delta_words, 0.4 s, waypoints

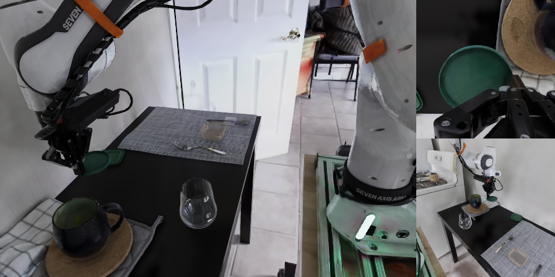R -314 390 496, 0 100 -1, -29 -1 -96, 2. Camera 542, -3 54 84, 100 5 0

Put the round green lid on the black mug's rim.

R right 14 up 26 near 98 cw 2 tipright 1 close 2
